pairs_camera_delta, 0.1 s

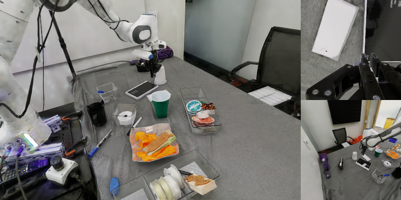R 17 -152 1067, 8 83 55, -70 -35 63, 9. Camera 588, -8 -82 -56

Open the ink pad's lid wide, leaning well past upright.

position x=+24 y=+29 z=+16 rotation rx=+0.5 ry=-1.2 rz=-0.3 grip=-9
